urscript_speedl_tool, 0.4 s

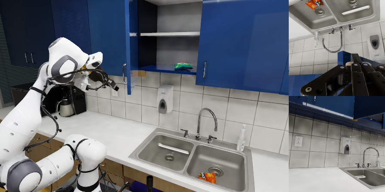R -145 229 883, 59 66 46, -62 1 78, 0. Camera 837, 0 29 96, 100 0 0

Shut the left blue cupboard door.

speedl(in_tool([-0.064, -0.002, 0.081, -0.01, -0.03, -0.02]), a=5)
rq_move(254)
